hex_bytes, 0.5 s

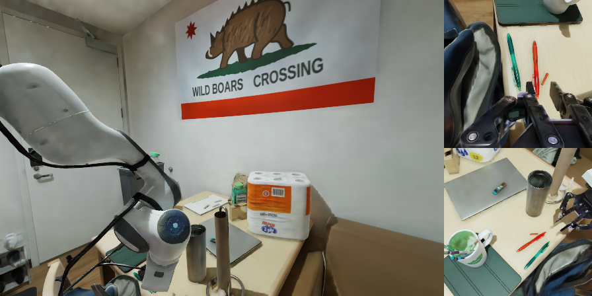R -221 462 547, -34 75 57, 73 -17 66, 28. Camera 575, 0 11 99, 100 2 0

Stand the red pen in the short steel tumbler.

66B88F80680F9317F7AE1
